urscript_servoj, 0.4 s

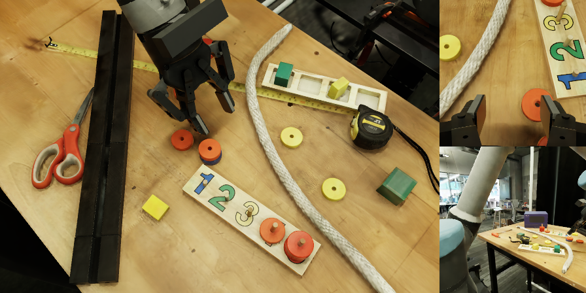R joints -213 -62 93 -98 -62 -132, 595 -82 72, -3 58 -81, 100 6 0, 46. Camera 780 149 538, -30 -35 -89, -75 67 -1
servoj([-3.7102, -1.0815, 1.6191, -1.7137, -1.0771, -2.2987])
rq_move(117)

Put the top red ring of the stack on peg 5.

servoj([-3.9526, -1.0688, 1.5985, -1.5753, -1.1764, -2.5477])
